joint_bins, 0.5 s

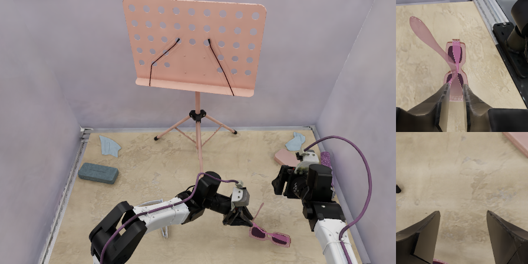R joints -6 63 50 -20 -15 7, 336 -290 207, 83 16 -54, 4 -97 -23, 60. L joints -50 114 73 18 54 12, 226 -170 156, -26 -94 -22, -96 25 10, 15. Camera -126 2 1017, 65 0 -76, -1 -100 -1

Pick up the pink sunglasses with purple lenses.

128 128 128 128 128 128 173 136 97 95 155 129 78 0
